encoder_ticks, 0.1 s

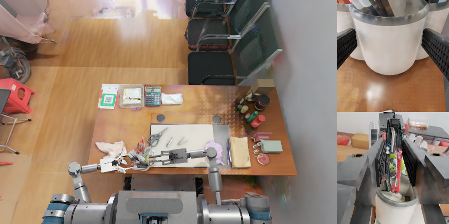R joints 103 -91 -94 -79 77 92 -95, 286 61 159, -9 97 -21, 99 11 12, 19. L joints -74 -102 66 -112 -66 101 92, 298 182 51, 25 -91 -34, -96 -27 0, 74. Camera 55 -37 1365, 41 0 -91, 1 -100 0
3219,1011,981,1147,2930,3093,968,19,1208,888,2801,776,1294,3197,3092,74

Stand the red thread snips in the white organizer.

3217,1013,980,1160,2929,3088,952,0,1208,888,2801,776,1294,3197,3092,55
